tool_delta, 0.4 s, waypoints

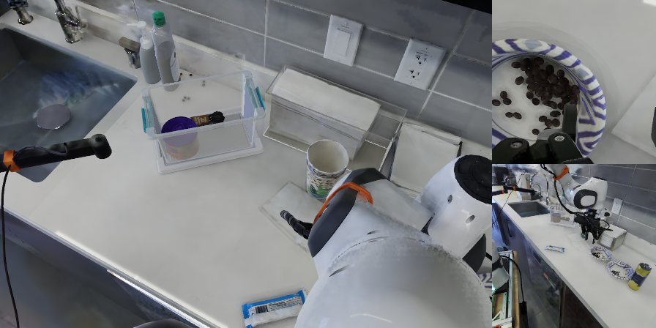R 275 732 278, 3 100 9, -97 0 26, 50. Camera 851, 0 83 56, 100 0 0

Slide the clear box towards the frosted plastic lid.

R457636549497522523499
